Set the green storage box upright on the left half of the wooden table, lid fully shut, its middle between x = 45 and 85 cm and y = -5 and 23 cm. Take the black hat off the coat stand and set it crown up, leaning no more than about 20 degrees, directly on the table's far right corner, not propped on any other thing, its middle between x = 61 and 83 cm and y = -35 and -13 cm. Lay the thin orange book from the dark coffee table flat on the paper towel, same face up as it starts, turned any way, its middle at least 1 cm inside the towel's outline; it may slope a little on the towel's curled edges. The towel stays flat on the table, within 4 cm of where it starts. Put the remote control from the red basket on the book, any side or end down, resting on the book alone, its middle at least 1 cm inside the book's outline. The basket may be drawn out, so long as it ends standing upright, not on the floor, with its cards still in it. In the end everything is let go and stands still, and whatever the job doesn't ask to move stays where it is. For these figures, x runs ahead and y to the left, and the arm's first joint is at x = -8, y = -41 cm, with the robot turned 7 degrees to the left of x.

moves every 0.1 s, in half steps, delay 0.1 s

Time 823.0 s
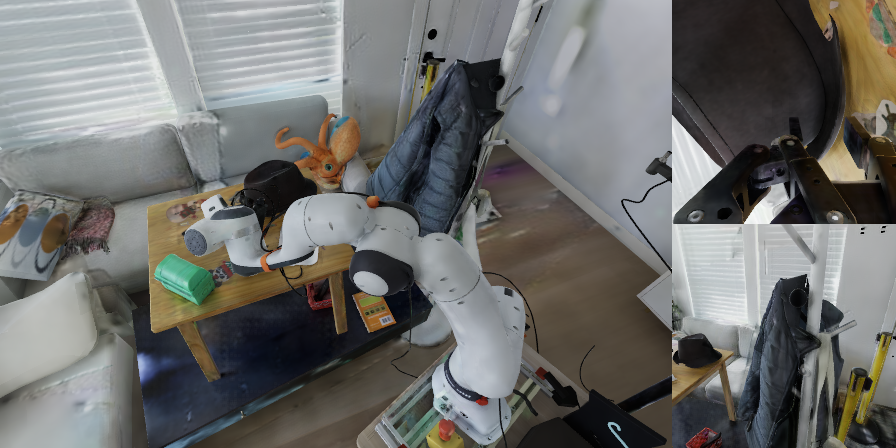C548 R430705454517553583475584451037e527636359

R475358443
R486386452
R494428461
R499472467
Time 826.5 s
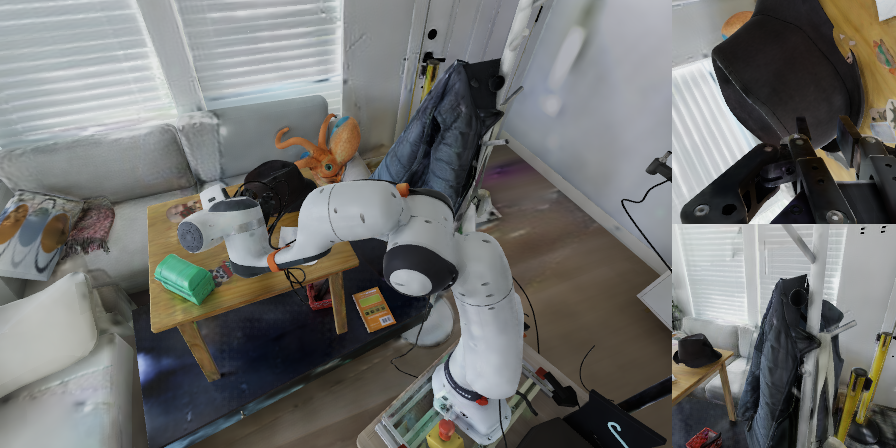C548 R441684438518555582465581453026e540618350

R588488446496504507494
R593486442496504507500
R578488451496504507500
R581484448496504507496
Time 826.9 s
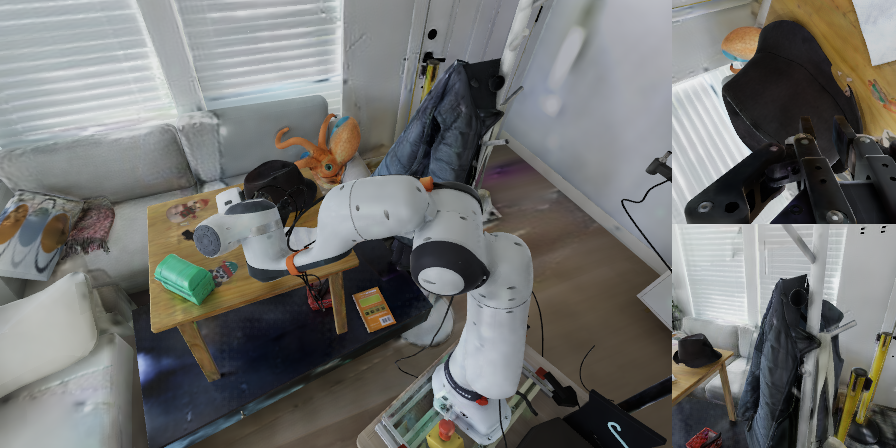C548 R452683432518557580461579453020e550611346

R582484446498504509500
R589484441498504509500
R574484450499502507500
R576484449496502507495
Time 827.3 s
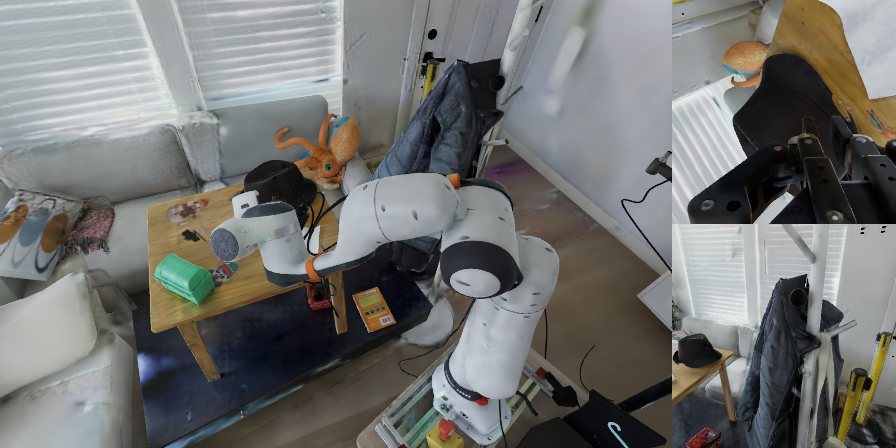C548 R463681426519559579457577453016e560606341

R579482449498502509495
R586482444498504509500
R571482453499502507500
R577486455498504509495
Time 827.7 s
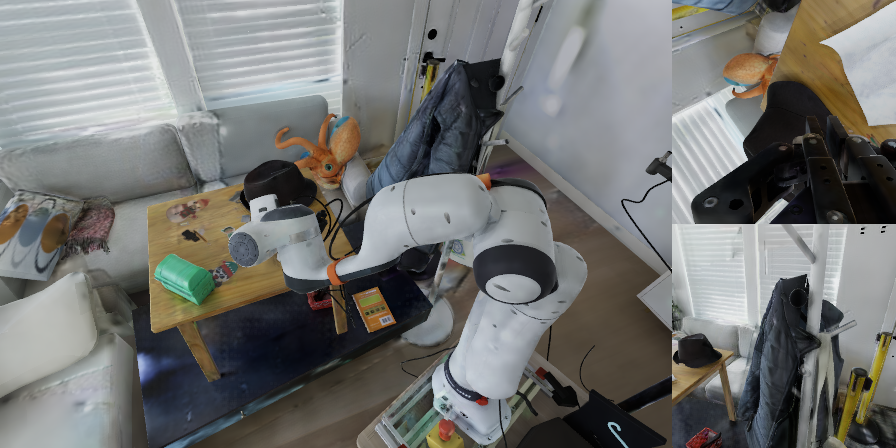C548 R474680420518560577453575453011e571602337

R582490459495504509495
R592492459494504510500
R575492466495502509500
R580496479495502509500
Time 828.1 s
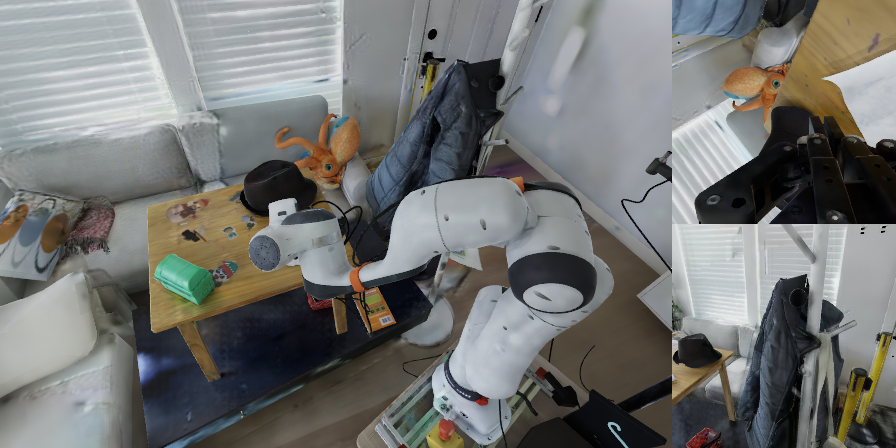C548 R485680414518563575448571453006e582600333

R586504488494504510500
R595512493493506512500
R578510497494504510500
R576516506491502511494
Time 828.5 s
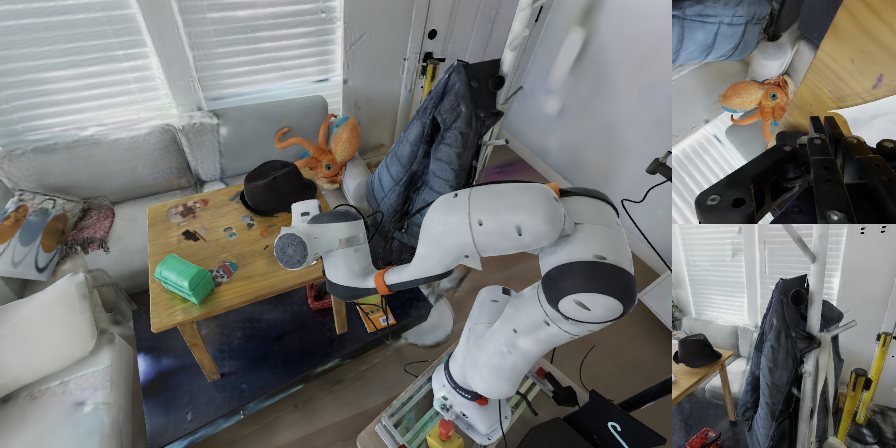C548 R497682413518567572444567452006e593600329

R572522516490502512494
R577530526488502511500
R564522523491502508500
R558524530489500507500
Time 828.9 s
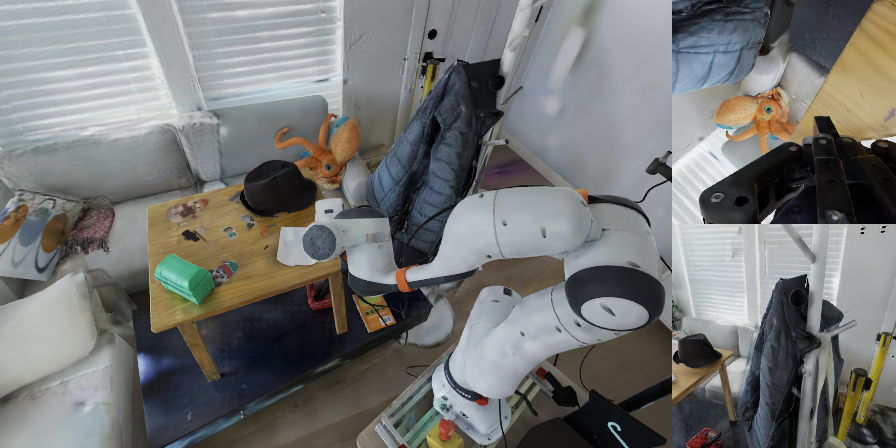C548 R508688415516572568438561450000e601601326

R552528538489498507500
R554534551486496507500
R545526546489496504500
R546526551490496502500
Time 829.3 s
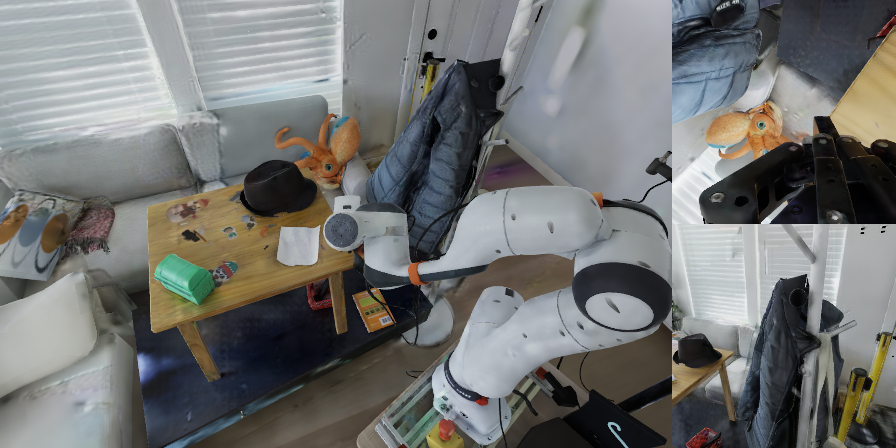C548 R516695420513577562433553448000e606602326

R542528556490494502500
R545534564490494502500
R538528558494494500500
R537534562493494499500
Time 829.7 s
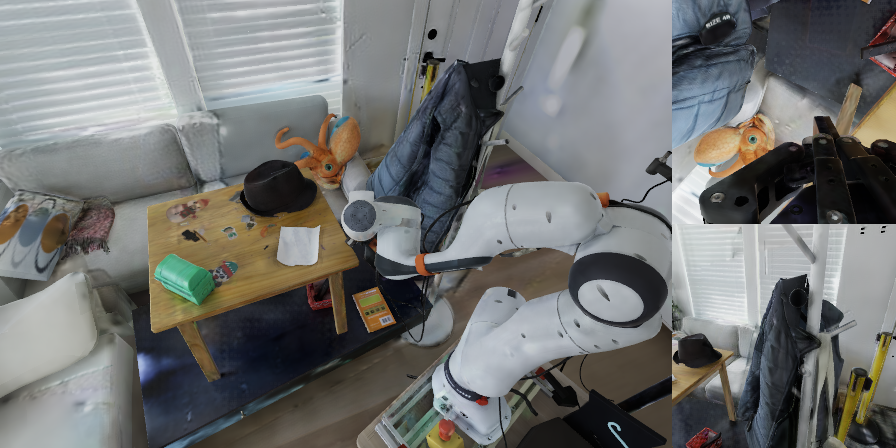C548 R523701426509582556430545445000e606602327

R535542564493494499500
R539550572490494499500
R533542564494494498500
R531548563494494498500
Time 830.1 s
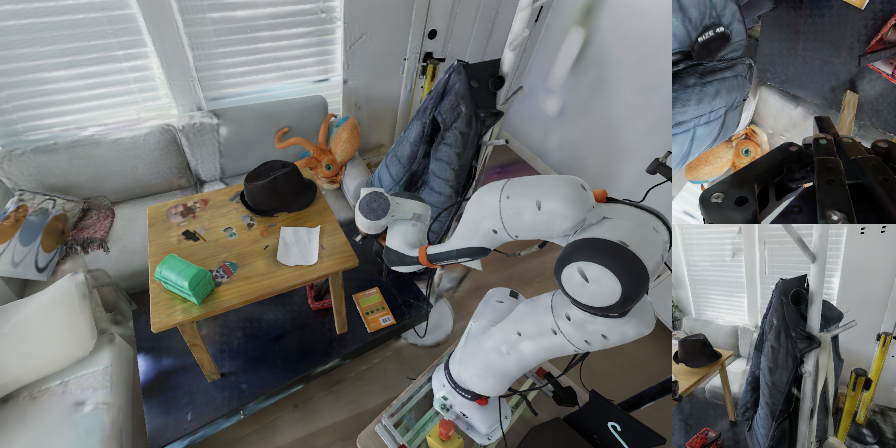C548 R529708432506586551427539443000e604602330

R527554562493494499500
R530564567493494499500
R525554560494494498500
R521560559493494496500
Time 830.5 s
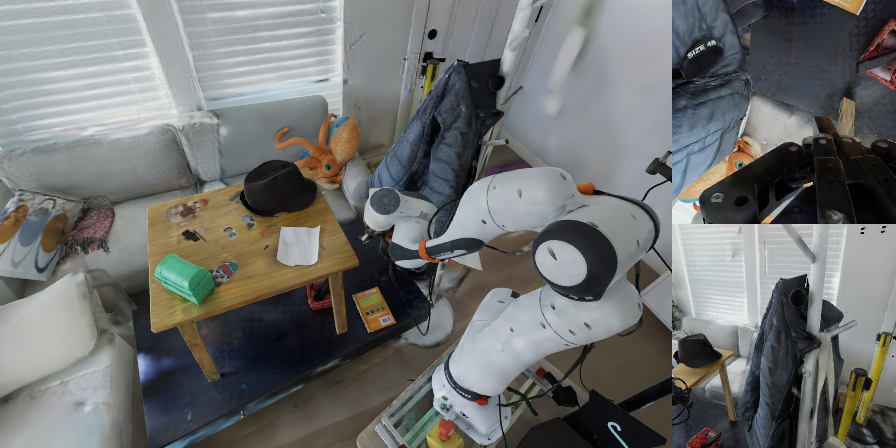C548 R533718438503589546425532442000e599601335

R515566560494494498500
R514576561493494499500
R511564556494494498500
R507572553494494495500
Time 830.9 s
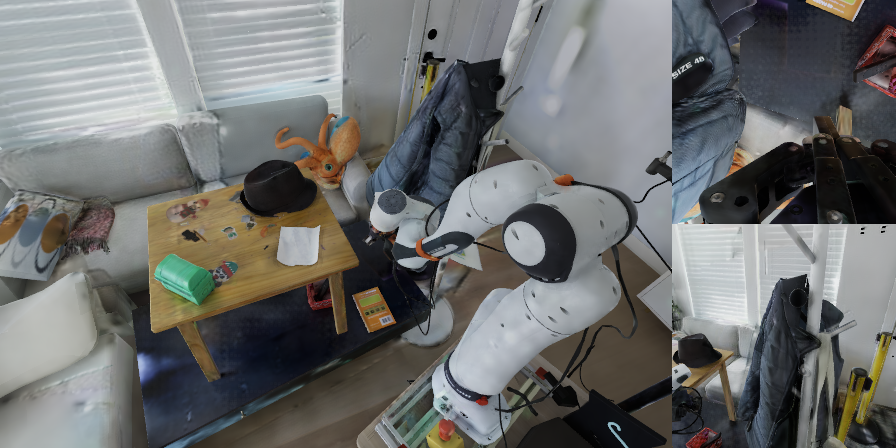C548 R536728442500591541424526441000e592601342

R502576551495494496500
R497588550494494498500
R500574547495494496500
R497580544495494496500
